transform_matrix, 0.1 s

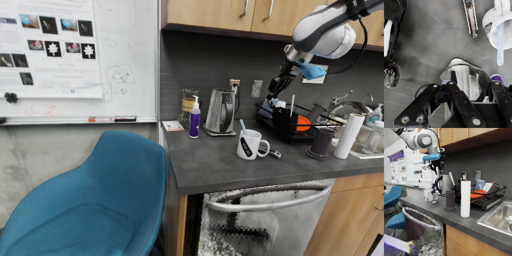R 562 -164 254, 37 -1 -93, -8 100 -5, 41. Camera 109 584 408, 75 -55 -38, -57 -82 7
matrix: -0.925 -0.078 0.371 0.562 -0.089 0.996 -0.013 -0.164 -0.368 -0.046 -0.929 0.254; gripper: 0.041

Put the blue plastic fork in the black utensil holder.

matrix: -0.964 -0.039 0.263 0.585 -0.048 0.998 -0.028 -0.132 -0.261 -0.040 -0.964 0.234; gripper: 0.040
